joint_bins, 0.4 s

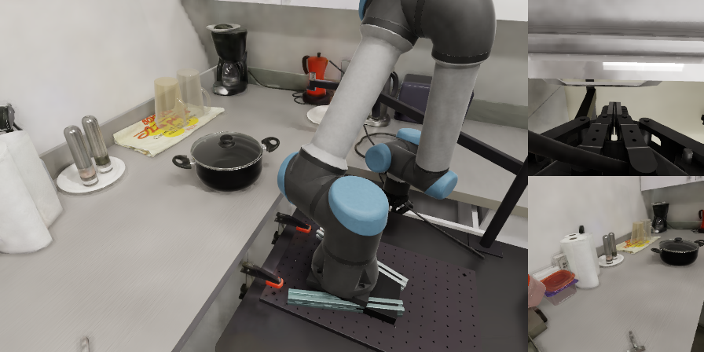R joints -300 -61 140 -162 -95 -29, 360 -75 -51, -15 -1 -99, 0 -100 1, 1. Camera -521 -38 675, 74 35 -58, 43 -91 0

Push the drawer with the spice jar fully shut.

128 133 128 111 135 127 0
